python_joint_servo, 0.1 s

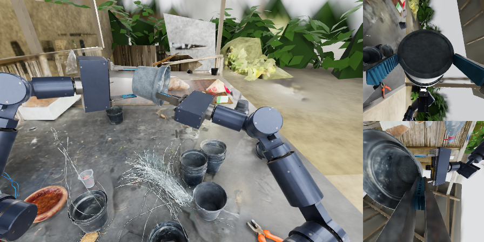R joints 161 -115 76 56 64 -43 -40, 664 67 568, 37 92 16, -93 37 3, 1. L joints -149 -88 106 -88 -54 64 -67, 727 169 590, 59 -80 -12, -2 -16 99, 92. Torso joints 343. Base. Camera 142 1 774, 87 0 -50, 0 -100 1
right.servo_j([2.810, -2.010, 1.327, 0.979, 1.117, -0.759, -0.698])
right.gripper.move(0.001)
left.servo_j([-2.595, -1.541, 1.856, -1.542, -0.940, 1.115, -1.162])
left.gripper.move(0.092)
torso.move(0.343)
base.move(0.000, 0.000, 0.000)

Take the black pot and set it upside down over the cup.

right.servo_j([2.811, -2.008, 1.326, 0.979, 1.120, -0.763, -0.692])
right.gripper.move(0.000)
left.servo_j([-2.599, -1.546, 1.858, -1.531, -0.936, 1.109, -1.159])
